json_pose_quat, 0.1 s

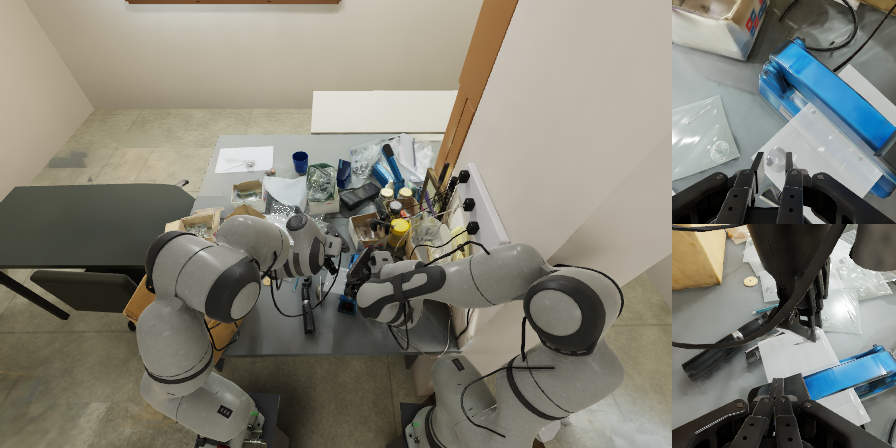R 403 -30 143, 31 54 -78, 87 -50 1, 0. L 498 37 92, 14 -30 -94, -83 -56 6, 25. Camera -127 -9 1127, 63 3 -77, 6 -100 0
{"right": {"position": [0.403, -0.030, 0.143], "rotation": [0.162, -0.817, -0.474, -0.286], "gripper": 0.000}, "left": {"position": [0.498, 0.037, 0.092], "rotation": [0.102, 0.873, -0.459, 0.133], "gripper": 0.025}}

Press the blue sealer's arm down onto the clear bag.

{"right": {"position": [0.401, -0.030, 0.140], "rotation": [0.166, -0.816, -0.475, -0.285]}, "left": {"position": [0.498, 0.037, 0.093], "gripper": 0.000}}
